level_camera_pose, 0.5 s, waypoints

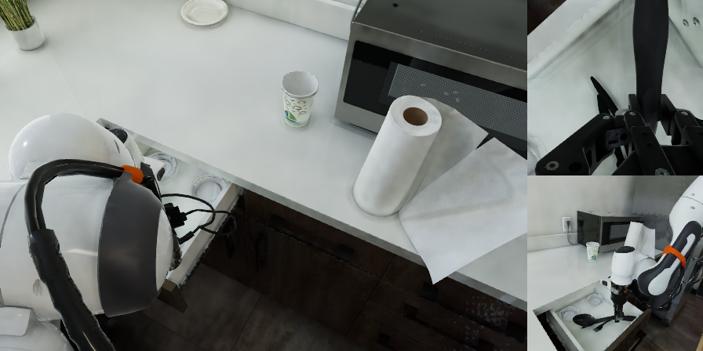R -268 888 450, 2 100 -3, -92 0 -40, 24. Camera 794, 0 82 58, 100 0 0
R433722363502600497408500460024

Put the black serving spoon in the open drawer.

R430729369500600499408500461004
